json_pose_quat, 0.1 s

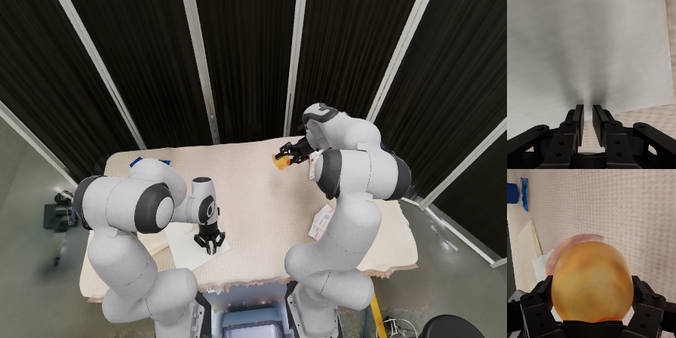R 534 -215 170, -1 74 -67, 0 -67 -74, 63. L 220 123 24, -52 2 -86, -1 -100 -2, 12. Camera -193 -41 1203, 56 -3 -83, -10 -99 -3
{"right": {"position": [0.534, -0.215, 0.170], "rotation": [0.407, -0.914, -0.004, 0.005], "gripper": 0.063}, "left": {"position": [0.220, 0.123, 0.024], "rotation": [0.012, -0.963, -0.001, 0.268], "gripper": 0.012}}

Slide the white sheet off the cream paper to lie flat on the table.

{"right": {"position": [0.534, -0.215, 0.171], "gripper": 0.024}, "left": {"position": [0.238, 0.069, 0.013], "rotation": [-0.002, -0.968, -0.005, 0.251]}}
